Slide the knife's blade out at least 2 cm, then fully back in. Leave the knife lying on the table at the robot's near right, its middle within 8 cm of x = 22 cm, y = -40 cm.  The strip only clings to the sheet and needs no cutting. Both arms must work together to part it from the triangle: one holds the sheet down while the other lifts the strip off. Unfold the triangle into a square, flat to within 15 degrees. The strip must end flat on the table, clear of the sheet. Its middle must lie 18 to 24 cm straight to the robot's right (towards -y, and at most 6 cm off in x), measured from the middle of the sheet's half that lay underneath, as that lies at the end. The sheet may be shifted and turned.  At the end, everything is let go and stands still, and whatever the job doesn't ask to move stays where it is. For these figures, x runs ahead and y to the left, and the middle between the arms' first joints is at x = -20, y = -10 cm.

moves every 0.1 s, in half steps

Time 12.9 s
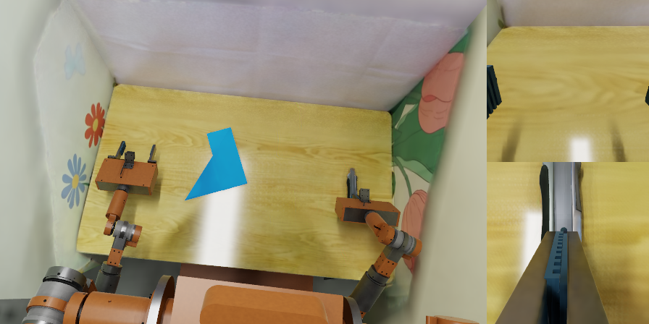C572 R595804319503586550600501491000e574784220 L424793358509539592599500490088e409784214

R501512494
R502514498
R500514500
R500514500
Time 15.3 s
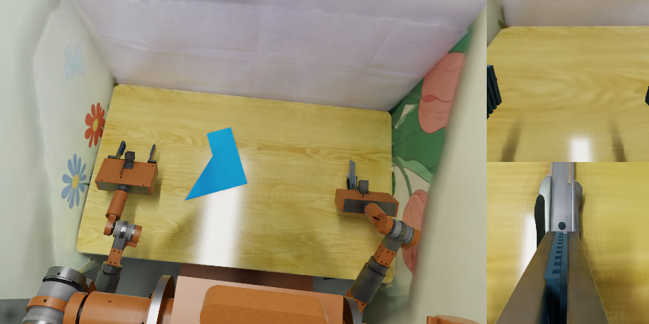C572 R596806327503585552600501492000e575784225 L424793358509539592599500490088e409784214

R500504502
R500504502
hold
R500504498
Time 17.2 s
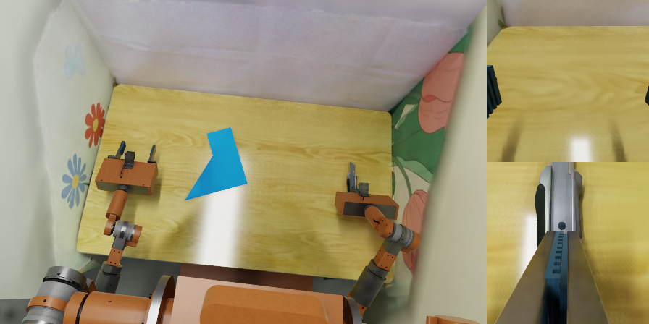C572 R595806324503585552600501492000e575784222 L424793358509539592599500490088e409784214

R497506474
R497504476
R499504476
R499506476
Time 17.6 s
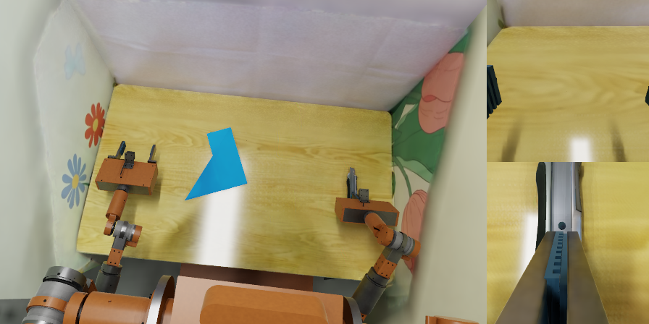C572 R595806320503585552600501492000e574784218 L424793358509539592599500490088e409784214

R498506484
R499494492
R500482496
R500476502500500500540
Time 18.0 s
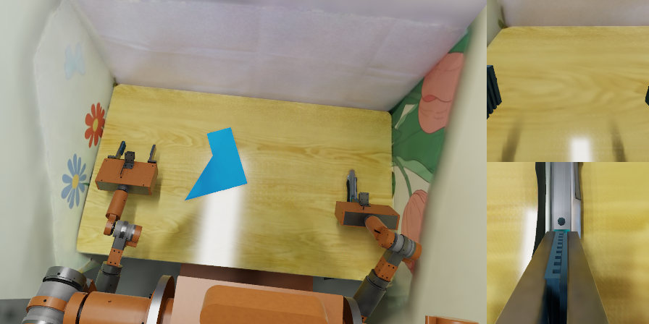C572 R595806317503587550600501492004e574784217 L424793358509539592599500490088e409784214

R501472508500500500540
R501484506500500500540
R501484506502500500540
R501476506500500498540
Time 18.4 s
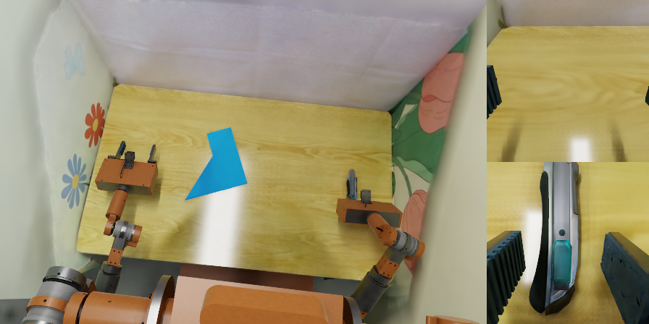C572 R595801318503587549600501492051e574784221 L424793358509539592599500490088e409784214

R501482506500500498540
R500494504500500500530
R500500500500500500518
R500500500500500500505
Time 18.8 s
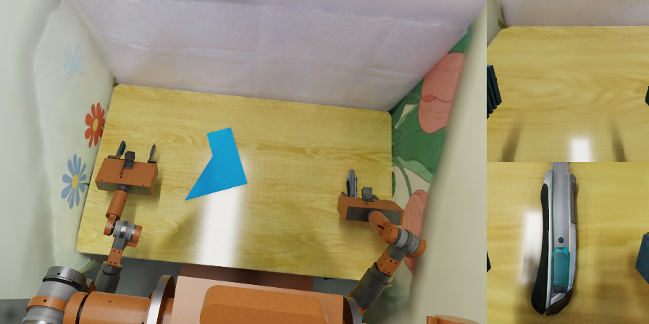C572 R595799319504586550600500492087e574784224 L424793358509539592599500490088e409784214

hold
hold
R491500507502498502500e500500502
R467498526503494506500e497500514
R433494547503490512500e493498533
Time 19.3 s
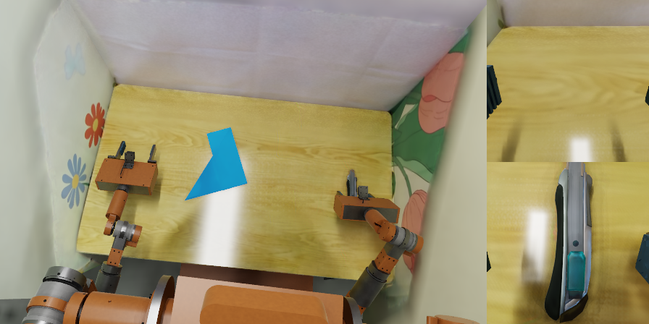C572 R590800322499586550600504495087e574784226 L424793358509539592599500490088e409784214

R397488569506484515500e491494545
R364482583506478519500e488492558
R336474588506476521500e487488570
R316468584506472519500e486482576
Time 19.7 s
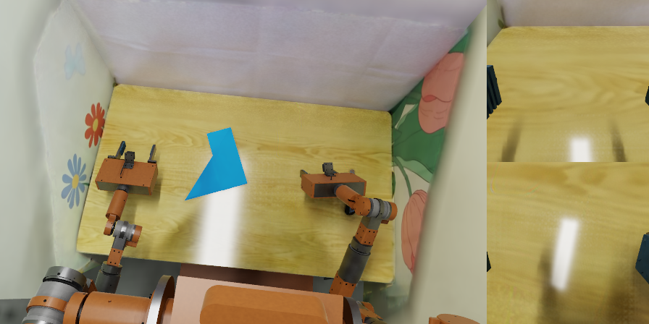C572 R558796340478582552598518512087e571782239 L424793358509539592599500490088e409784214

R298464572504468518500e483476584
R291462556500468516500e481470590
R291466538497468512500e482462594
R301476519495470507500e484456594
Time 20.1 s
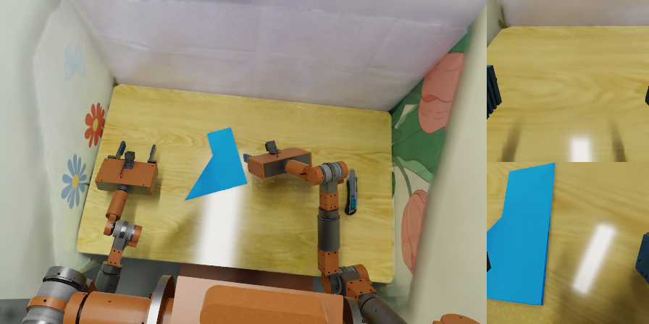C572 R513789350457579544589530534087e568775258 L424793358509539592599500490088e409784214

R320488507492474499500e482448594
R347504498491478491500e482442592
R377520497493484487500e483438586
R412534501492490483500e484436578
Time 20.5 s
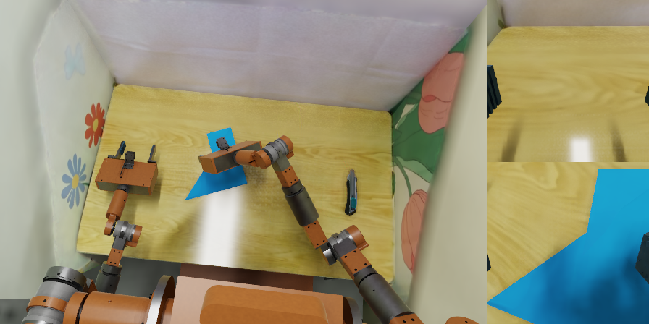C572 R481792350456584531585528544087e564763277 L424793358509539592599500490088e409784214

R443540510494496479500e484432572
R474542525495504476500e485432566
R502540536497510476500e486434558
R521534546502514478500e487438550
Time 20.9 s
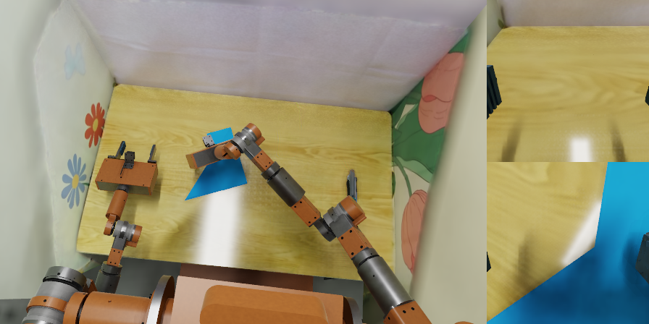C572 R477801355473592530591514540087e561749290 L424793358509539592599500490088e409784214

R532524555504516479500e488442541
R538514556504516481500e489448533
R540506552504514485500e493458525
R532502541505510489500e496470519
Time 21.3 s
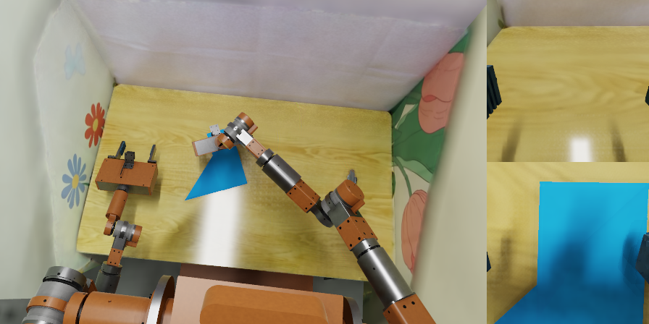C572 R485805366487593534595502530087e559739296 L424793358509539592599500490088e409784214

R521500524503506494500e499484510
R507498507e498494504
hold
hold
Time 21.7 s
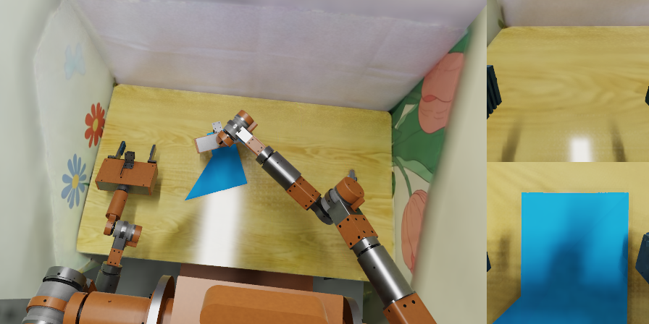C572 R486804368490593535596500528087e559738297 L424793358509539592599500490088e409784214

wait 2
L504504500e502502502
L518514498492502501500e511504507
L535526492484504502500e520508516
L553530488482504502500e528508521
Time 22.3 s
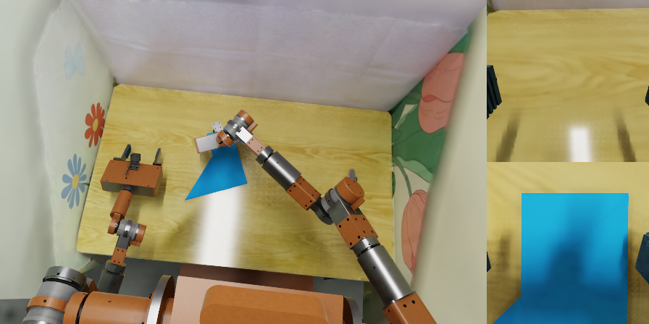C572 R486804368490593536596500528087e559738298 L429798356510547588599501488088e412784216

L569534483476506503500e537510526
L580534475472510503500e544510534
L589528470472512503500e550510535
L593522464470516503500e552508539
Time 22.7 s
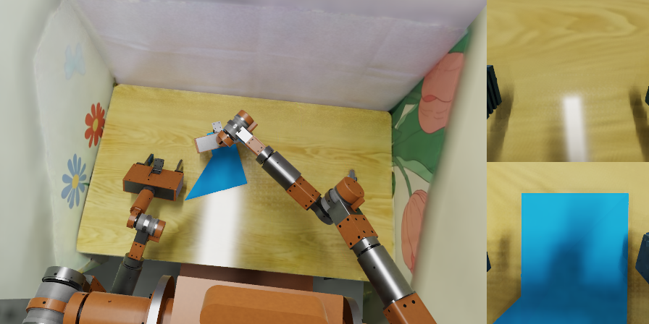C572 R486804368490593536596500528087e559738298 L446806349515566574598501480088e421786222

L594512458472518505500e553506541
L587504451473518507500e552502537
L583496449475520507500e550500539
L573490452479520506500e546498535
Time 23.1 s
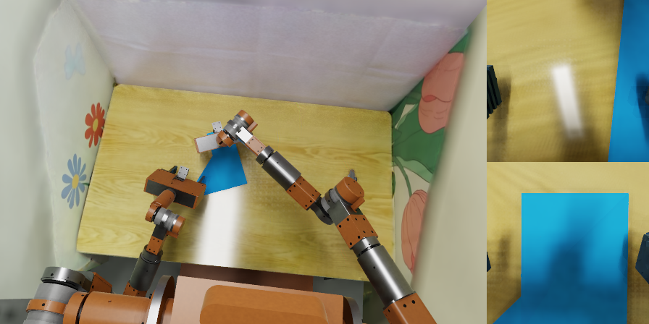C572 R486804368490593536596500528087e559738298 L465808337520581555594500466088e432787231

L562488455483518506500e541498530
L546486463486516505500e535496524
L535486470488512503500e526496521
L520490484494506503500e515498512
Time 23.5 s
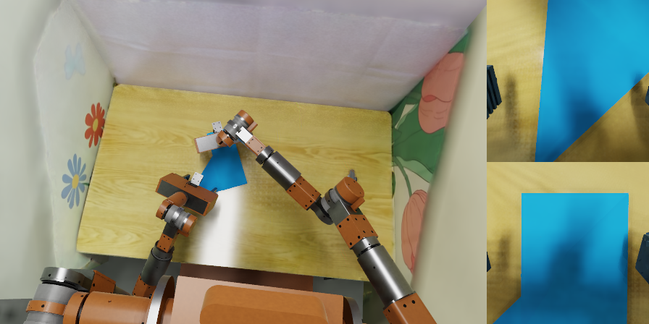C572 R486804368490593536596500528087e559738298 L473805330522587545590500456088e438786235

L506496495e504500504
hold
hold
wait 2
R506504497 L500504500500500500460
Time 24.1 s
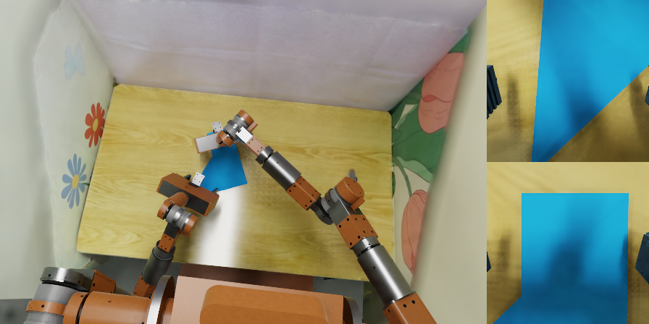C572 R486804368489593536596500528087e559738297 L474805329522587545590500456083e439786236

R511508493 L500506500500500500460
R511510491 L500508500500500500460
R513510493e504530481 L500508500500500500460
R508506495e498526480 L500504500500500500460
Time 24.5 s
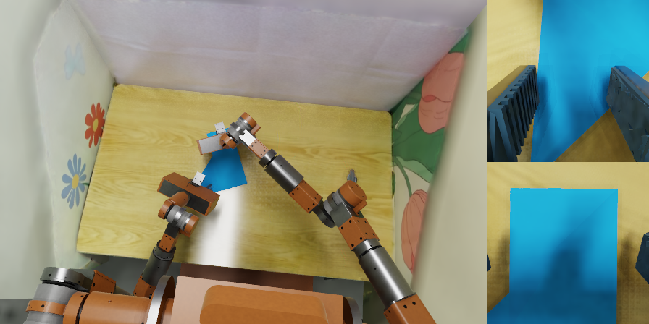C572 R489805367490593536596500528087e561741296 L474805330522586545590501456035e439786236

R503508490 L500504500500500500460
R507506493 L500506500500500500472
R508506495 L500506500500500500484
R508506495 L498504500
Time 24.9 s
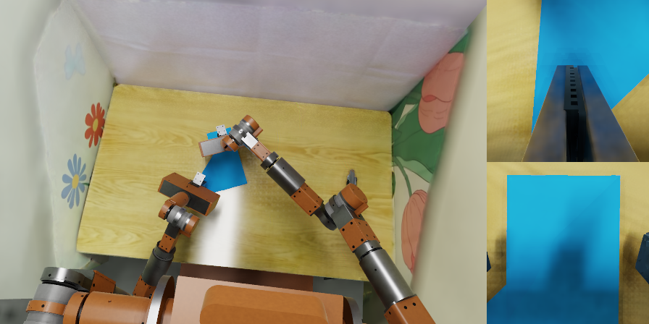C572 R490806366489593536596500528087e562744295 L474806330522586545590501456000e438786235

R508506495e503520486 L498504500
R506506495e498520484 L500504500
R503506492 L500504500
R502504496 L500506498
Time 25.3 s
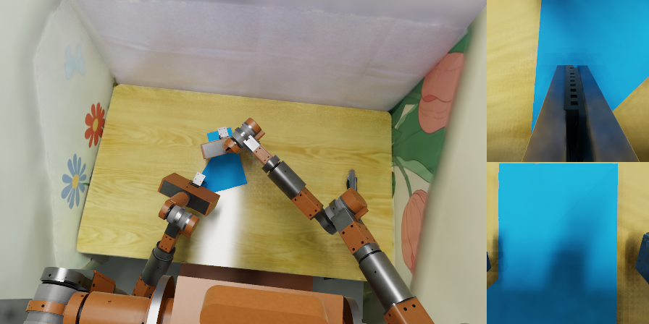C572 R491807365489593536596500528087e562747293 L474807330522586545590501456000e438786235

L500506498
L500506500
R498502500 L500506500
Re493508489 L500506500
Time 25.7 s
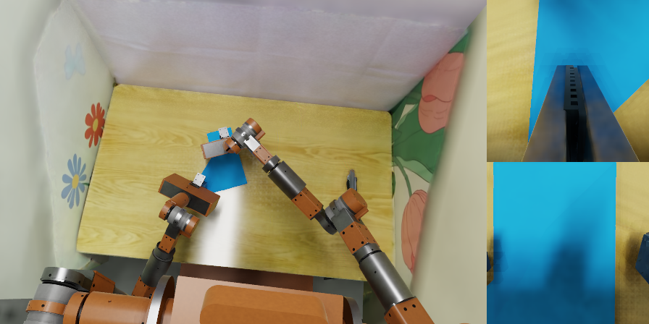C572 R491807365490593536596500528087e562747293 L474808330522586545590501456000e437787234

Re493510489 L500506500
R496502496
L498502498
R500502500 L498504500
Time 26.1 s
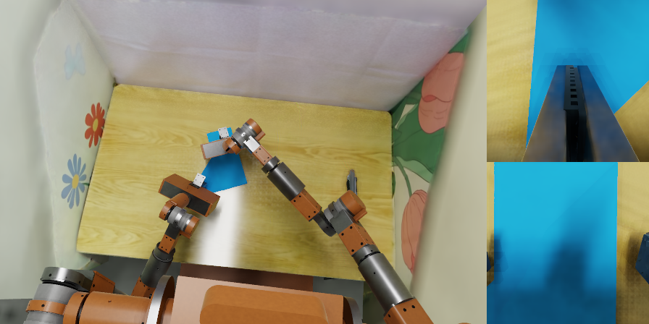C572 R491808365490593536596500528087e561747292 L474809330522586545590501456000e437787234

L500506500
R498502500 L500506500
L500504500
R498502498 L500504500
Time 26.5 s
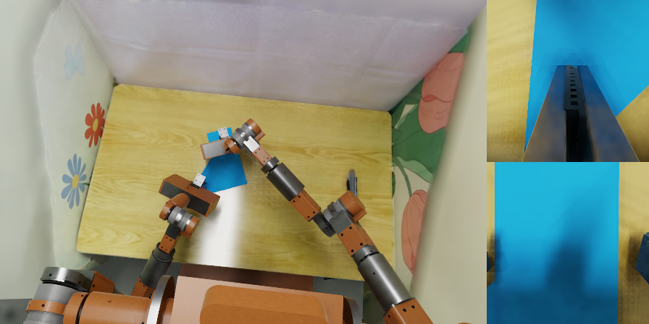C572 R491808365490593536596500528087e561748291 L474810330522586546590501456000e437787233

Re493508489 L500506500
Re491508489 L500504498
hold
hold
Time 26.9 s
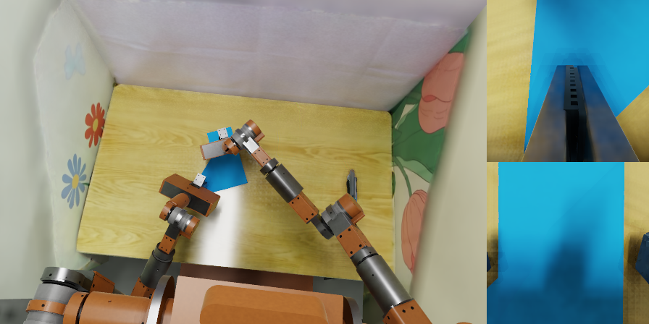C572 R490808364490593536596500528087e560748290 L475810331522586546590501456000e437787233

hold
hold
hold
hold
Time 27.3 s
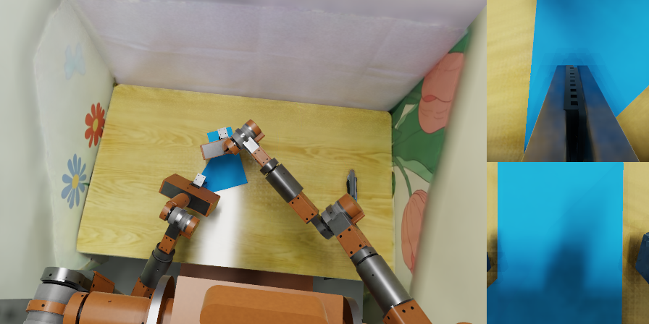C572 R490808364490593536596500528087e560748290 L475810331522586546590501456000e436787233

hold
hold
R498506498
R496510496
R498512498
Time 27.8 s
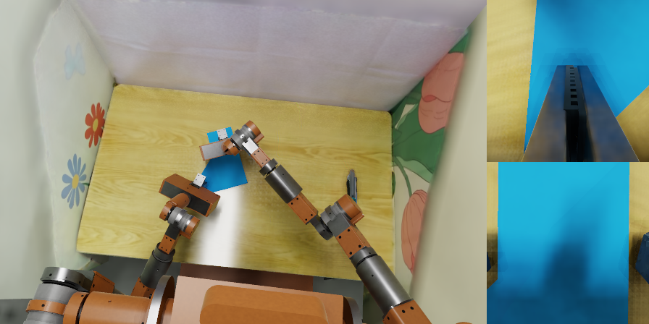C572 R490809364489593536596500528087e559749289 L475810331522586546590501456000e436787233

R500512500
R500506500500498500490
R500502500500498500490
R500500500500500500494
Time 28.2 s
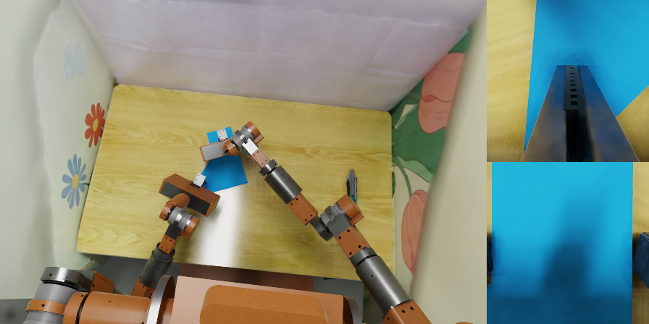C572 R490811364489593536596500528083e559749289 L475810331522586546590500456000e436787233

R500500500500500500494
R500500500500500500494
R502500500500500500504 L500502500
L500506500
R500494500 L500504500
R500488500
R500486500
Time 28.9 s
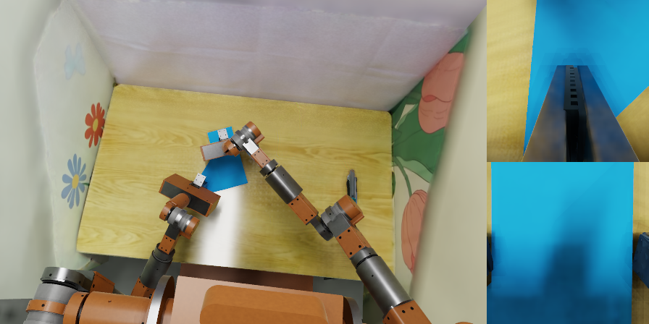C572 R490810364490593536596500527083e559749289 L475810331523586546590500456000e436787233

R500486500
R498490500
R498492498
R500490498e493504493
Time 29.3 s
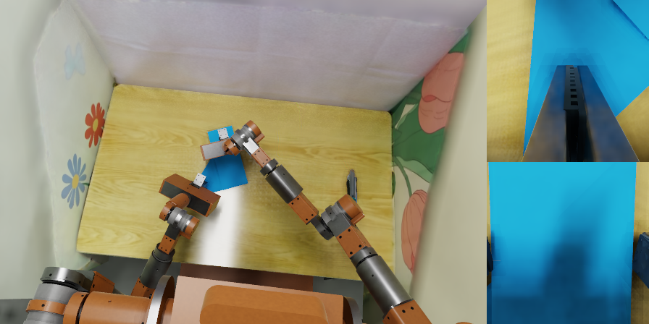C572 R491808364490593536596500527083e559749289 L475810331523586546590500456000e436787233

R498490500e493502493
R496492496 L498506498
R500492500
R502492502
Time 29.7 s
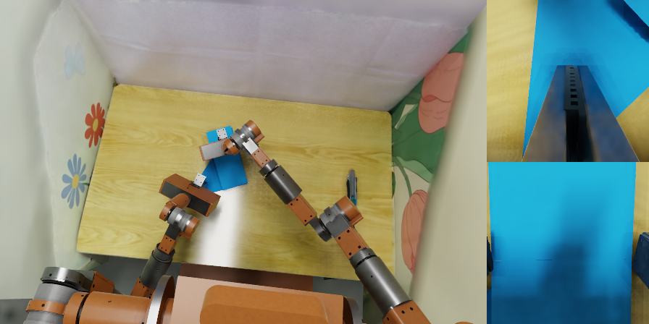C572 R490807363489593535596500529083e558749289 L475810331523586546590500456000e436787233

R500494500
R500494500
R500494500
R500494502
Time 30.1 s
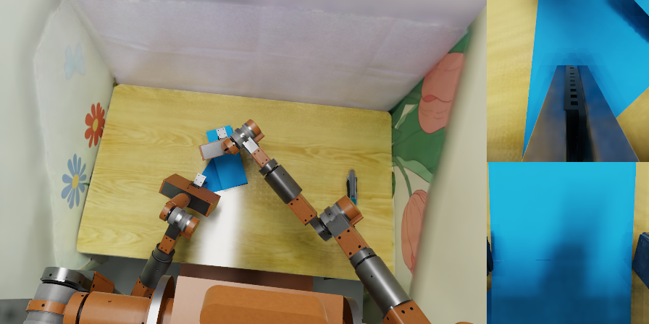C572 R490805363489593535596500529083e558749289 L475810331523586546590500456000e436787233

R502496500
R502496500
R500496500
R500494500
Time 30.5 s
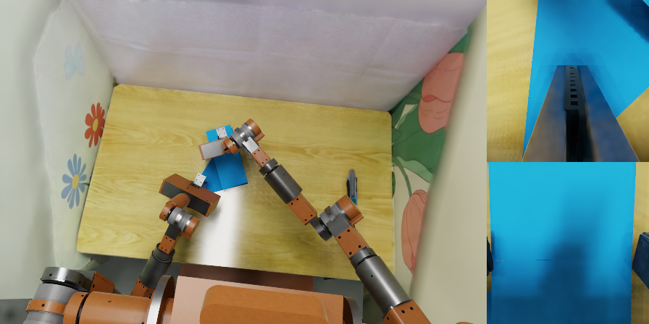C572 R490804363489593535596500529083e558748289 L475810331523586546590500456000e436787233

R500494500
R500494502
R500494502
R500496500e493504493
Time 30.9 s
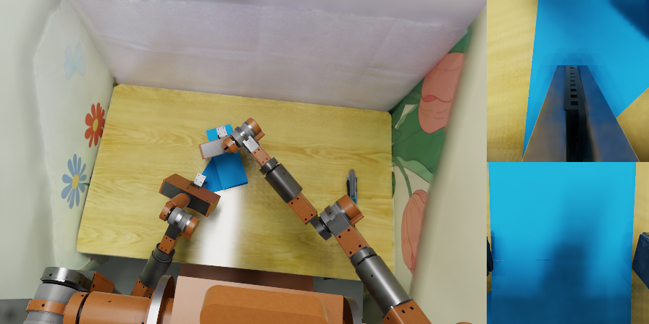C572 R490803364490593536596500529083e558748289 L475810331523586546590500456000e436787233

R502498500e493506491
hold
hold
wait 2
R506500497e504506498
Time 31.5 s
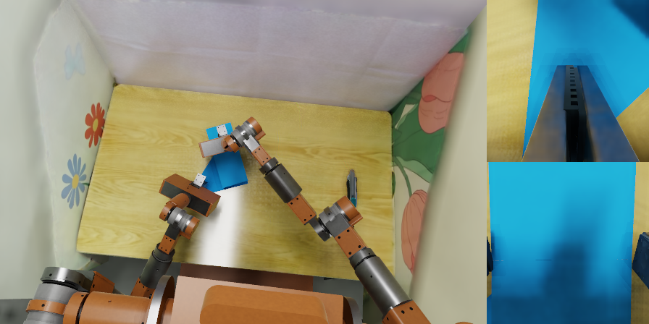C572 R490802364489593536596500529083e558749288 L475810331523586546590500456000e436787233

R525500493498502502500e517522490
R551502489498504504500e532544479
R581508483498508504500e547560465
R604510477498512502500e553568454
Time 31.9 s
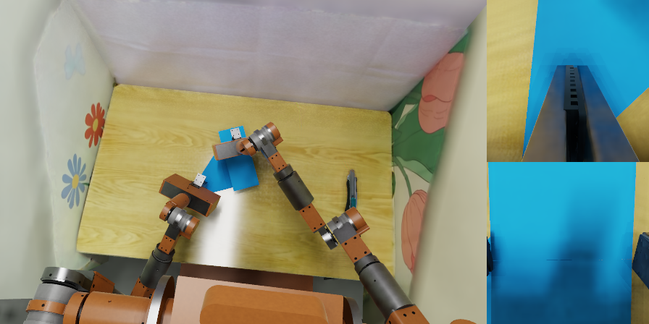C572 R503802361489593536597502525083e565758283 L475810331523586546590500456000e436787233

R624512471500514500500e557570446
R629510468502516500500e556566440
R627512464500516498500e552556442
R603510467500514498500e539542452
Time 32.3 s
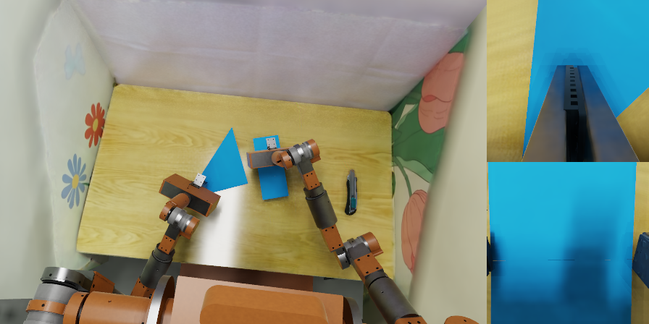C572 R530804354494593537599501514083e576771272 L475810331523586546590500456000e436787233

R564508479500510498500e525524469
R523504492e509510489
R504500500
hold
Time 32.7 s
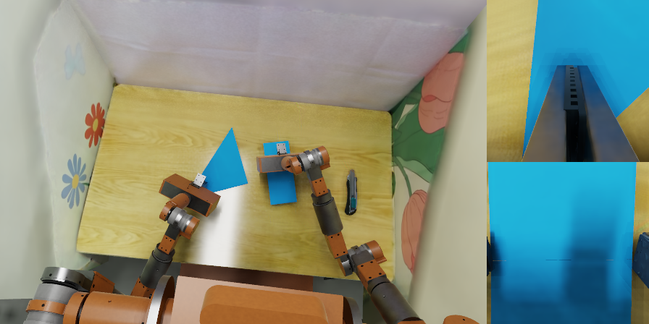C572 R535806351496593536599500511083e578774268 L475810331523586546590500456000e436787233

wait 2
R502508500
R502516500
R502518498
R502518498
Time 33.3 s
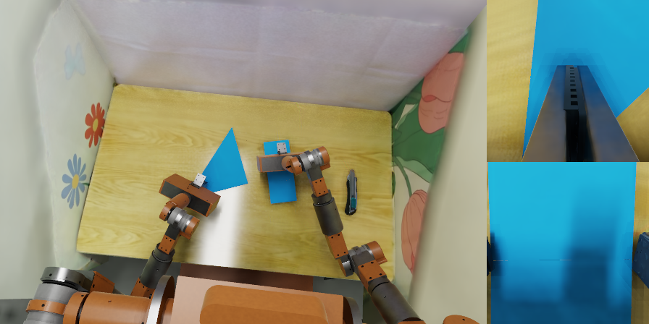C572 R535807352495593537599501511083e579774268 L475810331523586546590500456000e436787233

R502512498
R502510498
R502512500
R502512500
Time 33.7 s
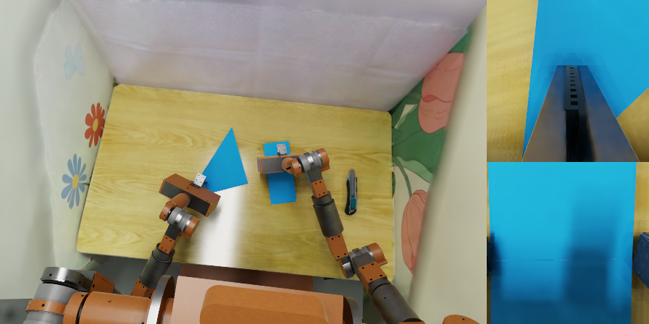C572 R536810352496593537599500511083e579775267 L475810331523586546590500456000e436787233

R502506500500500500514
R500502500500500500505
R500500500
hold
